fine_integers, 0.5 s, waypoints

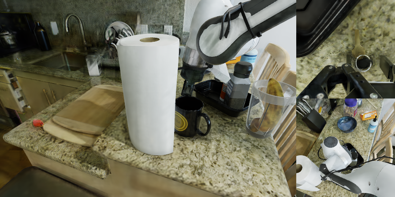R 617 149 16, 11 9 -99, -59 81 1, 52. Camera 270 566 373, 68 -51 -53, -60 -80 -2
61685,14939,1641,-9359,28598,736,5197

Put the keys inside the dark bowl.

62253,15092,1126,-9088,28716,550,5219
